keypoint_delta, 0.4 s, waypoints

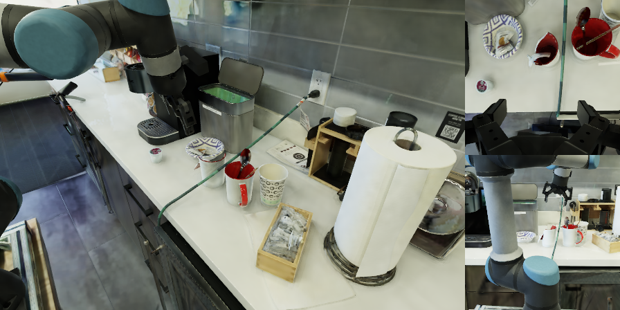R -128 281 581, 7 95 30, 57 21 -79, 85. Camera 555, 0 55 84, 100 -1 0

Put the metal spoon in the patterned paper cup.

R617564510484490508551467582
